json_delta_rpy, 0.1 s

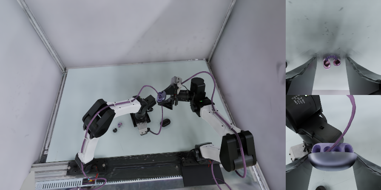R 275 -114 228, 26 96 -14, 97 -26 -1, 64. L 293 17 12, 12 5 -99, -26 96 2, 49. Camera -186 2 956, 56 -3 -83, -7 -100 -2

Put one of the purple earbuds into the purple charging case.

{"right": {"grip": 0.27}, "left": {"position": {"x": 0.7, "y": -0.9, "z": 0.7}, "rotation": {"roll": -0.2, "pitch": -0.3, "yaw": -0.1}, "grip": 0.50}}
